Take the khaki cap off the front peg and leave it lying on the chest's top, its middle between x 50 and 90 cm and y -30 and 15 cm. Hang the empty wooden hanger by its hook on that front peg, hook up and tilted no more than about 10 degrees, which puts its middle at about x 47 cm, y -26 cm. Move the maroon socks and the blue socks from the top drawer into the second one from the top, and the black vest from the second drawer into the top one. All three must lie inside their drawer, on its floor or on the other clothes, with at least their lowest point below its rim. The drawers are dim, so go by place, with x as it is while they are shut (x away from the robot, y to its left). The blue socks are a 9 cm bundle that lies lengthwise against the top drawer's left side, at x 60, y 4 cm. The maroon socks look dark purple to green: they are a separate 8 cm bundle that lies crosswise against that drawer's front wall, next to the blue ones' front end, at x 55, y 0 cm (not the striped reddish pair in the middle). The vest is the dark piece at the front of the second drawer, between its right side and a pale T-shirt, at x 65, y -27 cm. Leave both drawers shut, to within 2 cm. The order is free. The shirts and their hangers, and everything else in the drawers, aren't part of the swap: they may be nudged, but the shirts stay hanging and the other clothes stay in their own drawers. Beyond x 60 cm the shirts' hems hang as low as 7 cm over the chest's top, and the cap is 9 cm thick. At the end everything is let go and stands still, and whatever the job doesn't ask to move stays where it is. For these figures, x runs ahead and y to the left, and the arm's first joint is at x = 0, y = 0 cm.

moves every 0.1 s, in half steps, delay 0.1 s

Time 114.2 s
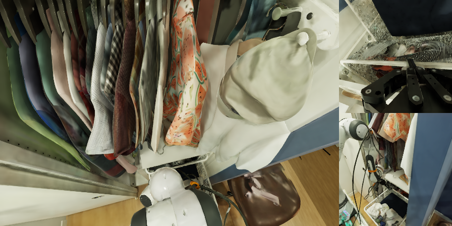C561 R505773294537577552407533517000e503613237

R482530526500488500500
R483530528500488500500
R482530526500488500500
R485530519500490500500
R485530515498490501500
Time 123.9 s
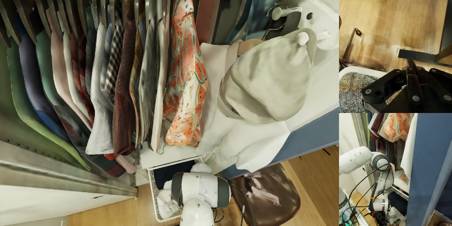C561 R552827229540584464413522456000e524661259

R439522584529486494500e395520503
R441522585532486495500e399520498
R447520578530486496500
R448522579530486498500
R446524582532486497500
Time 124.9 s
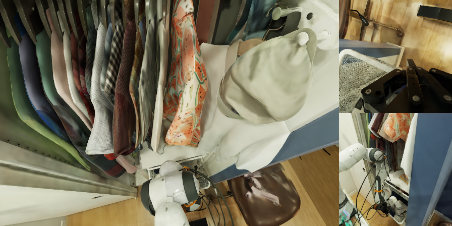C561 R537827258548587503424544452000e498660257

R442518594538486502500
R442516589536486502500
R441512592538486504500
R438510597541484505500
R440510590539484505500
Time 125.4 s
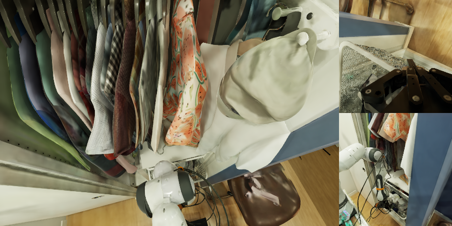C561 R530828273548585524429553454000e495661257

R438508595540484507500e496512499
R434506598542484509500e496514501
R439506592538486510500
R442508587536486510500
R447508578532488510500
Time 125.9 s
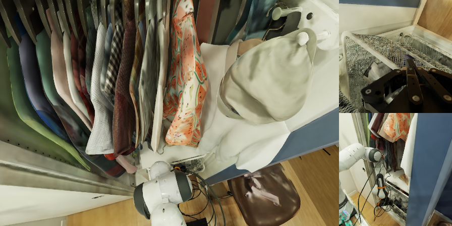C561 R522827287543579544432561458000e493661256

R453510568529490508500
R456512558526492509500
R457512552524492510500
R459512545521492509500
R462512536517494508500
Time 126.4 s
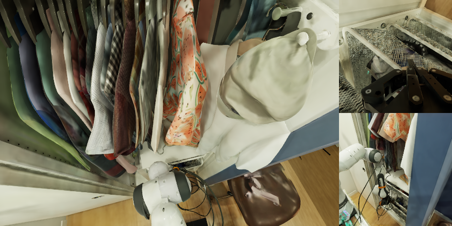C561 R519826296540574554433564462000e492663256

R463510531517494508500
R463510531515494508500
R464510533517492510500
R464510533517492510500
R464510533517494508500
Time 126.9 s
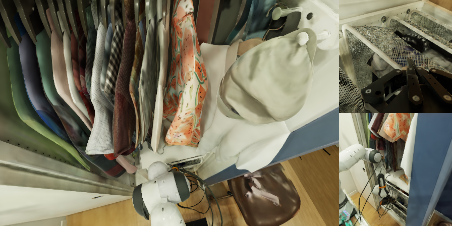C561 R517826299538572558433565463000e492663256

R466510526515494508500
R467508522512496507500
R470508519510496507500
R471510517510496507500
R473510516510496507500
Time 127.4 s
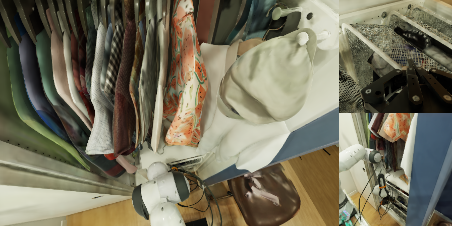C561 R516826300538571560433565464000e491664256

R473510516510496507500
R477508513508498506500
R484508509505498505500
R493504504
hold
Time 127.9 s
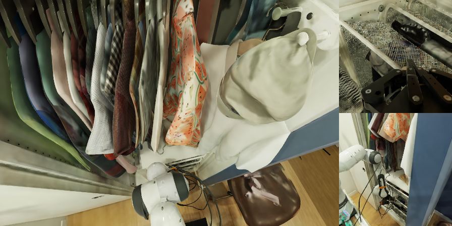C561 R513827302534569563432565466000e491665256

hold
R503500497
R505500496
R505500496
R505500496
R503500497
R503500497
R503500497
R503500497
R499466467496506501500
R494432437494512502500
R485396413492518502500
R480368393493520504500
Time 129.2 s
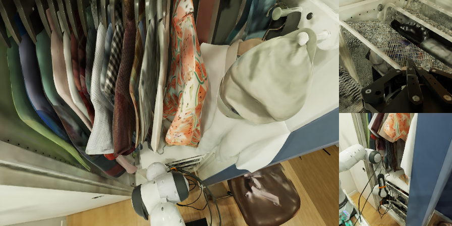C561 R512824299535570562430564467000e490661255

R485388411494516502530
R487378410495516504530
R487370412497520503528
R482356416496522507519
R475340420496522509511e524332433
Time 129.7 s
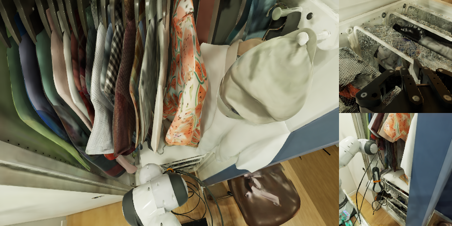C561 R506805289538572558426561473028e488641250

R484374436496516509500e526368445
R483370442495516512500
R485366448496516514500
R478352459495518518500
R472338468496518522500
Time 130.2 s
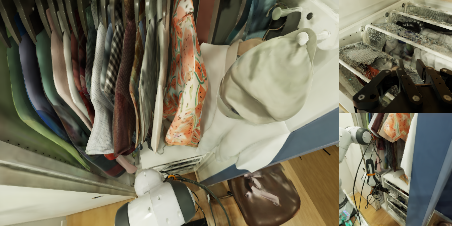C561 R500783284537574556419555481030e492620239

R472332483495518526500
R473332493496516528500
R474340510494514531500
R473348520495512533500
R464368542493510535500
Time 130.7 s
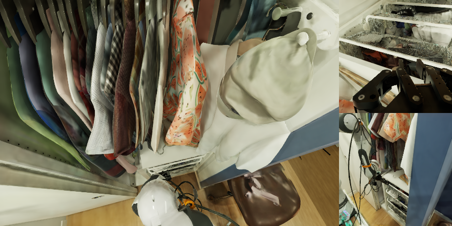C561 R492756290528579554409539489030e501601223

R458386558494508537500
R457422562493504535500
R461454561494502529500
R467480551494500523500
R472496539492498517500
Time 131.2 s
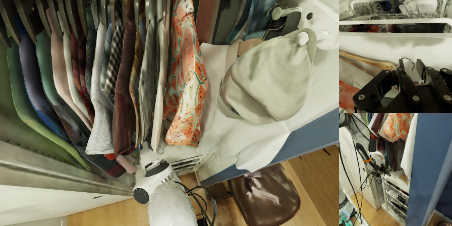C561 R485739303514583554402521493030e507594214

R473508531492498515500
R478514525491498511500
R481516520491498511500
R484516517492496509500
R485514515492496509500
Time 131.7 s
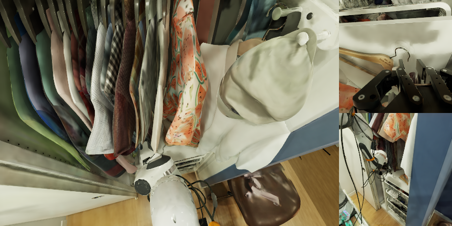C561 R481738308509584553401516493030e507596217

R487514514492496509500
R487512514492496509500
R489512512494496508500
R491512507493498506500
R494512500493498504500
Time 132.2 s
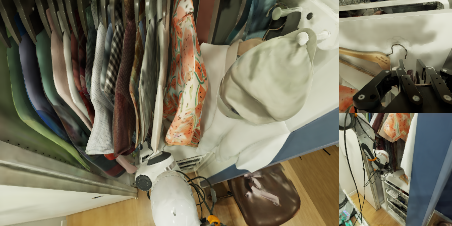C561 R479739312507584553401513492030e507597220

R495510497493498504500
R495510495493498504500
R496508495495498504500
R499508496495498504500
R499506498
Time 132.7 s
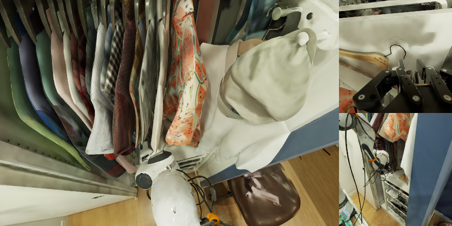C561 R479739311505585552401512491030e507598221

hold
hold
hold
hold
hold
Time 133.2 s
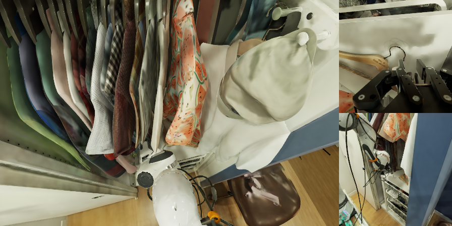C561 R479740311505586551401511490030e507599223

R501516510
R502534522
R504548530
R504556534
R501556533
R497550532
R494542529
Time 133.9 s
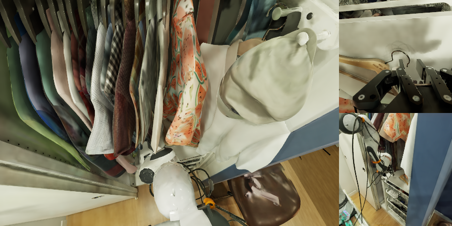C561 R481749316505587550401512490030e506604229

R493534527
R493522521
R494512514
R493504510505502503470
R493498506505502503470
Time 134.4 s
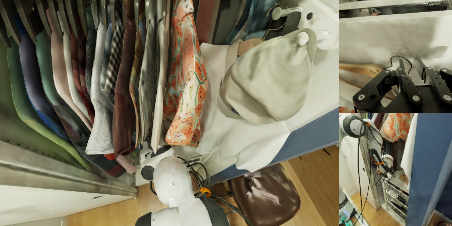C561 R480753318505587549401512489028e506608233

R495496505505502503472
R495496505504502501481
R499498502502504501489
R499498502502502499491
R499498502502502499491
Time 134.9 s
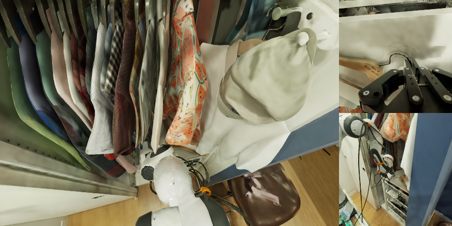C561 R480753319504586550401511490009e506608234

R501498502502500499491
hold
hold
hold
hold
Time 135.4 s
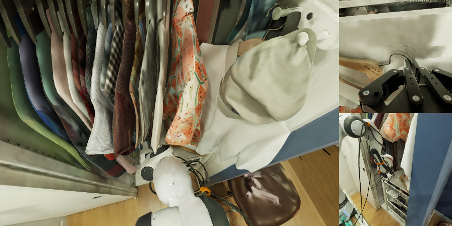C561 R480753319504586551401511490009e506608234

R515496496500516500491
R529494492500532500491
R544494485500546500491
R551496475498552499491
R555494466497556497491
R557492461497556497491
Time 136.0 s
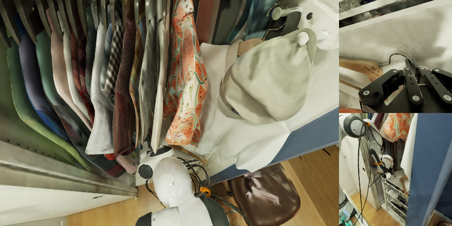C561 R485753320516586549402509516009e506608233

R545492462496538495491
R543492463497534497491
R540490466497534497491
R541490468497534497491
R531490470497526497491
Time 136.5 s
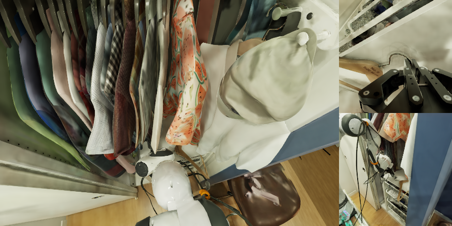C561 R492754318527586543408510539009e505606232

R525490472498524499491
R523488473499522498491
R525488472499524498491
R525490472499526496491
R523490473497524497491
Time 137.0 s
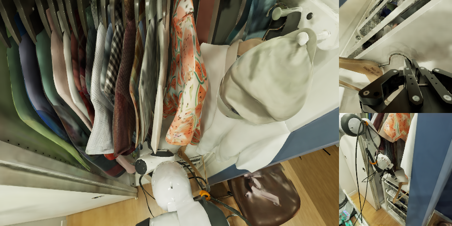C561 R496754317533586539414510551009e505606231

R516488475498516499491
R508488477498510499491
R507488479498506499521
R507488479498504499521
R507488479497504497521
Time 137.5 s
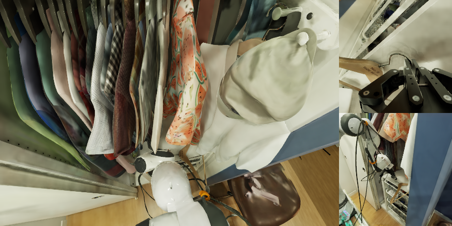C561 R497754316535586537417510556017e505606231

R504492478498504499513
R503492480
R502494485
R504496493
R504498499
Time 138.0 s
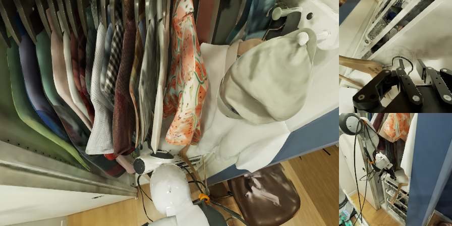C561 R498752313536586536419510557030e505604229

hold
R501502504
R499502502
R497502503
R497502503
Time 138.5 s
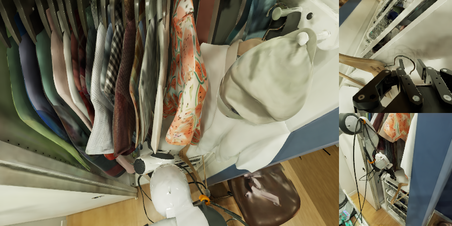C561 R498752313537586536419511557030e505603228

R497502503
R499502502
R499502502
R499502502
R499502502
R499502502
R499502502
R499502502
R499502502
R499502502
R499502502
R499502502
R501480496502496499500
R502458487502492499500
R505428476503488497500
R509404460505484496500
R516374439505478496500
R521352421505474496500
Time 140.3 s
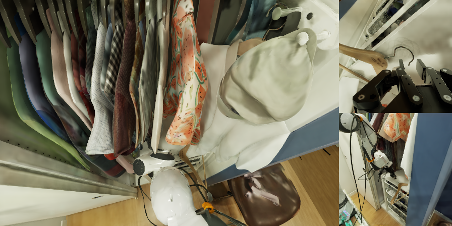C561 R498743312535585539415511552030e507599220

R528340409505472496540
R527378421503480497540
R532380414503480497540
R535378411501478498540
R540366407501474496538
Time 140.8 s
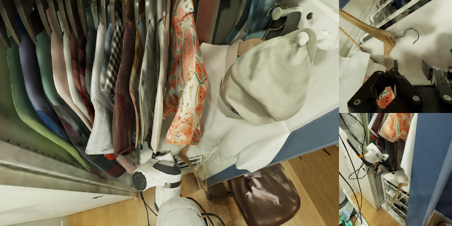C561 R501720303532583546409513539058e514588195

R546350408503474495530
R539386424503482497521
R536386423503482497512
R539384424502482493500
R543368425502480491500
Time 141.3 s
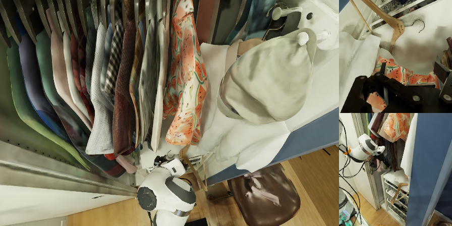C561 R507697294527582551405515527088e523588165

R548352428502480491500
R550348427502480493500
R549348432500480494500
R548352436501482496500
R549354444499482496500
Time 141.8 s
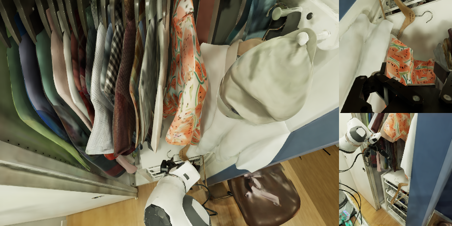C561 R516669286525580555403519516088e536598140

R551350454499482496500e555576424
R552348462497482497500e545560446
R555348468497482497500
R554348470496482499500
R552350472496482499500
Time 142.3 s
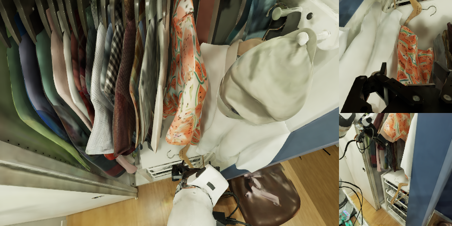C561 R526640279521579558402521506088e545609128

R553350474494480502500
R554350476495480504500
R554348478493478506500
R554346478493478506500e517478537
R553346481494476508500e513470546
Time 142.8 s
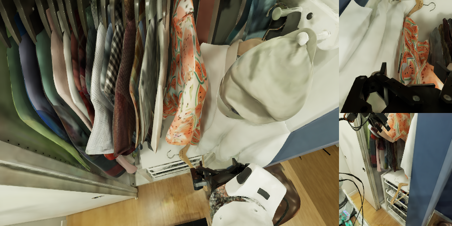C561 R535612274510580560402518492088e551612129

R554344485494476508500
R554344493495474510500
R552342500495474512500
R550340508498472513500
R550336515498470515500
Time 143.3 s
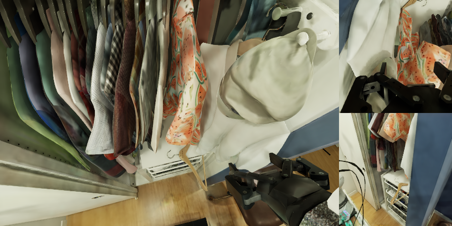C561 R545585270493579561404510475088e555608138

R549334526502468516500
R548332536507468517500
R542342551513470517500
R535350558517472516500
R526372563518476513500e474452643
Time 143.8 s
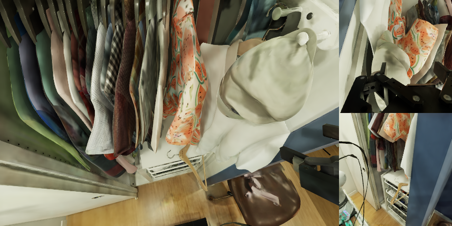C561 R554558275468571563411500455088e559601157

R520388563520480511500
R513422544512490505500
R507450523506498500500
R504470505
R503484497
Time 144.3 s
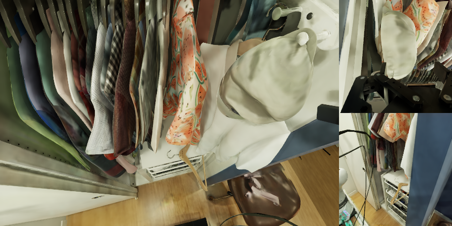C561 R556545284457562565416499446088e558597173

R505492496497504497500
R505496496
R504498499
hold
hold
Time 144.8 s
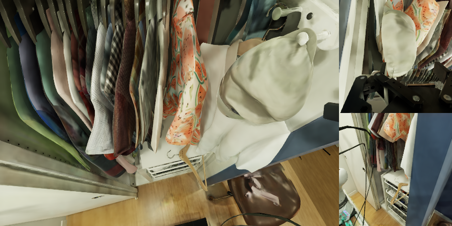C561 R557544283459564565415499448088e556596174

hold
hold
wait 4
R492516517500504500500
R483532536500508500500
R478546552502512499500
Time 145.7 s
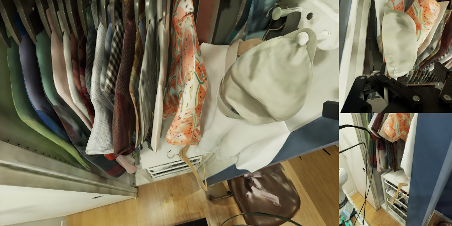C561 R556545285460564565414500448088e555595174

R475556559500514500500
R478560552500512500500
R480558547501510502500
R484554544501508502500
R485552542502508501500
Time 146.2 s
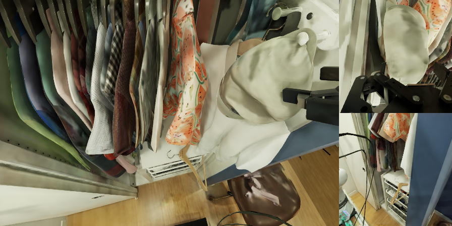C561 R552553296462565566413500451088e556596172

R487546535502508501500
R490540530502508501500
R495530518500508500500
R498520509500508500500
R498512501502508499460
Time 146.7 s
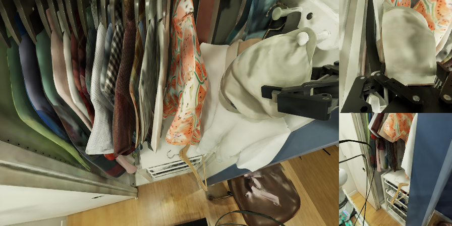C561 R549559301462565566413499451088e557597170

R496508495502508499460
R496508495502508499460
R496508495502508499460
R490504495500508500460
R486498494500508500460
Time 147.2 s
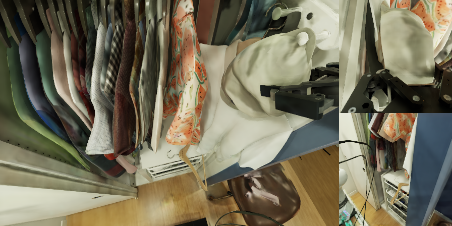C561 R549559301462564567413500451075e557597170

R481492493500508500460
R481486491502506499490
R474482491502506499490
R470480490
R462480490
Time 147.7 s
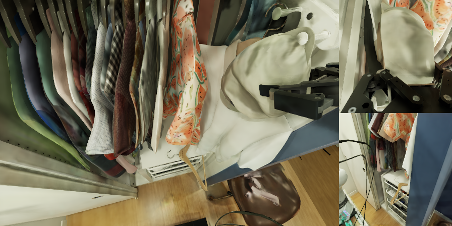C561 R548558300462564567412499452073e557597170

R457484489
R456486492
R454490492
R450492492501502498460
R445494491501500498460
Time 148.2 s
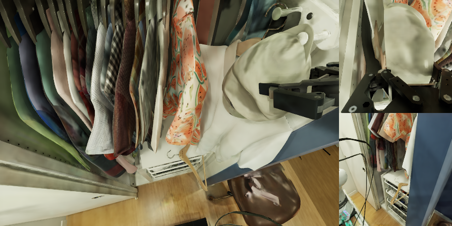C561 R547556299463564568411498454071e556597169

R441494490501500498460
R441494490
R457498494
R480498497
R493500498502506499490
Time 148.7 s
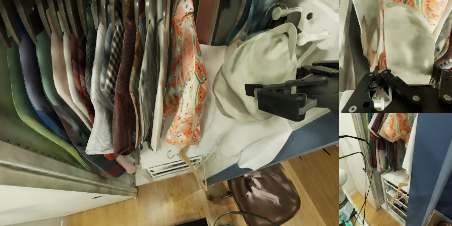C561 R540555298463564567413500451071e556596169

R496500499502506499490
R496500499502506499490
R498500499502506499490
hold
hold
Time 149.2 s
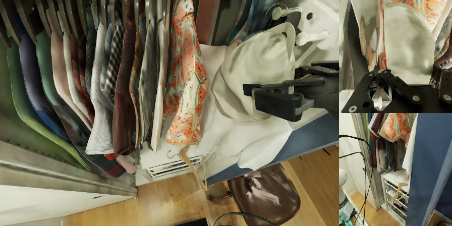C561 R539555298464564568412500453071e555596168

hold
hold
hold
hold
hold
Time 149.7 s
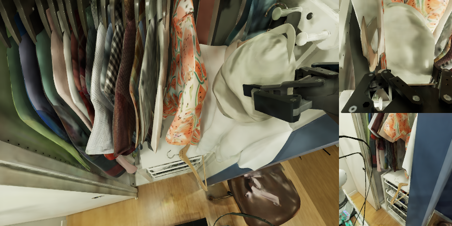C561 R540556298465564568411500454071e555596167

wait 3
R497514482496494495490
R496528464493490490490
R494544441491484484490
R496556426490480478490
R498568420488478474490
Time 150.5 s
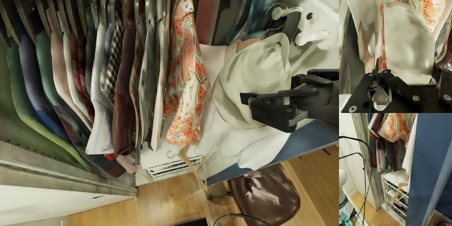C561 R538559293465568565413503450071e557598164

R499576417488476472490
R495580418488474472490
R492584421489472470490
R491588424489472470490
R489590426489470470490
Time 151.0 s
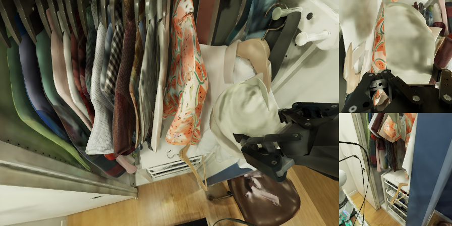C561 R536572280469577555422512438071e560602157

R488592429489470470490
R487594433491470469490
R486592435492470471490
R484594438492470471490
R485596440490468472490e505528453
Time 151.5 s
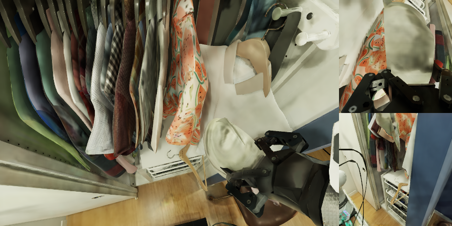C561 R532587269475585546436521426071e563606150

R486592444490470472490e504526457
R485594446490470472490
R483594449491470469490
R482590453492470471490
R482590453492468471490
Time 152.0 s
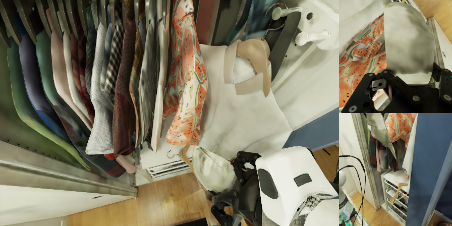C561 R527602261482591538454526415071e565611144

R481592456490468472490
R484584459490470474490
R481586462490470472490
R479588464489468470490
R480578468490470474490
